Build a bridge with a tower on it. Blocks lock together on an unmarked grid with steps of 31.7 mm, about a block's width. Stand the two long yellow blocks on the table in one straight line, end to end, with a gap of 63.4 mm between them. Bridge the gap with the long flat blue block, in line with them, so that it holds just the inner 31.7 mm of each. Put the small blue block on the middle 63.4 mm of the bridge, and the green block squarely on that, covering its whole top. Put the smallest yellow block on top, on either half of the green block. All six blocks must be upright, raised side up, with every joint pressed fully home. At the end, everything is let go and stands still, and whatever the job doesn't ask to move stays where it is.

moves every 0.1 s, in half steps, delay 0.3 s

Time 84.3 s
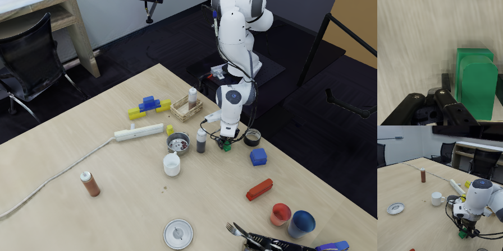C549 R547780453500600500586500550041e549621516

R500498500500500500469
R500498502500500500469
R501490506
R503480510
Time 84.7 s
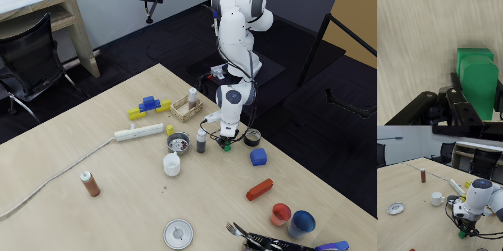C549 R547780453500600500586500550031e549620517

R501438508
R499400506
R484358514500508498490
R468332526500516498490
R431342554500534498490
R398362574498548498490
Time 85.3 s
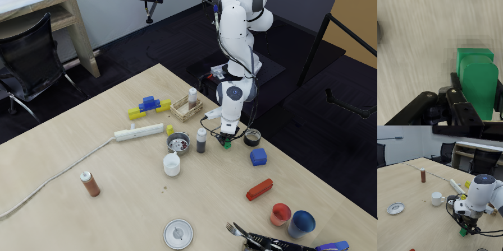C549 R546772453499600500587501550031e550615521

R372408589499560496490
R359446591497568496490
R354480588497572496490
R352498586497576496490
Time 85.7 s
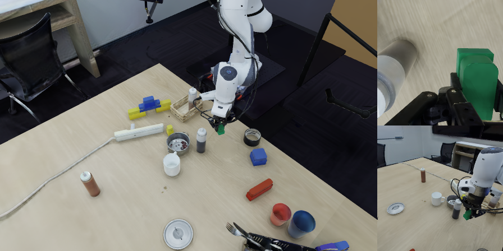C549 R534750460498600501595501532031e552601537

R353506582497576496490
R353504578496578498490
R350502574494578497490
R346500569494578499490
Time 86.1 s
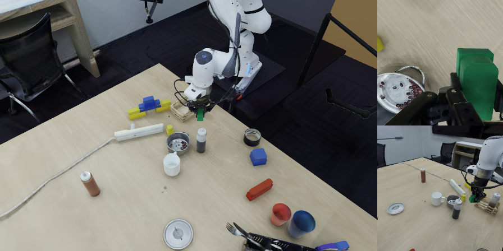C549 R510745476499600502600501495031e550596547

R340500566494578499490
R336506566496578499490
R335512564496578498490
R331520563496578498490
